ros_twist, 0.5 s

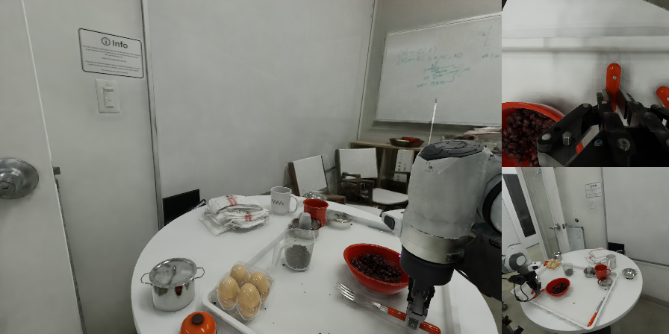R 423 110 36, -1 -14 -99, -7 99 -14, 15. Camera 422 612 424, 62 -74 -24, -76 -64 3

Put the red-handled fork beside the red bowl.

twist: {linear: {x: -0.001, y: 0.000, z: -0.010}, angular: {x: 0.00, y: 0.00, z: 0.00}}
gripper: {position: 0.000}
